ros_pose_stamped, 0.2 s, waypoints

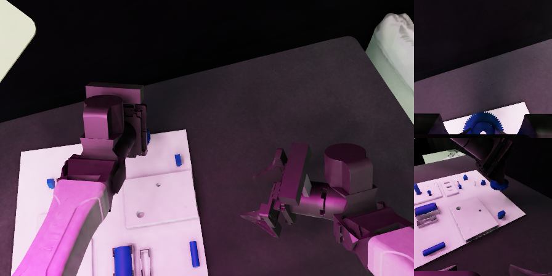R 335 -159 108, 56 72 -42, 79 -61 0, 73. L 543 26 95, 73 -30 -61, -38 -92 0, 30. Camera 158 -2 769, 44 -15 -89, -32 -95 1
right_pose: {position: {x: 0.3350, y: -0.1587, z: 0.1079}, orientation: {x: -0.754, y: -0.372, z: -0.486, w: 0.237}}
right_gripper: {position: 0.0734}
left_pose: {position: {x: 0.5432, y: 0.0260, z: 0.0949}, orientation: {x: 0.880, y: -0.174, z: 0.434, w: 0.087}}
left_gripper: {position: 0.0299}

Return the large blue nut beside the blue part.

right_pose: {position: {x: 0.3349, y: -0.1588, z: 0.1080}, orientation: {x: -0.755, y: -0.372, z: -0.486, w: 0.237}}
right_gripper: {position: 0.0740}
left_pose: {position: {x: 0.5410, y: -0.0012, z: 0.0792}, orientation: {x: 0.886, y: -0.197, z: 0.410, w: 0.093}}
left_gripper: {position: 0.0000}
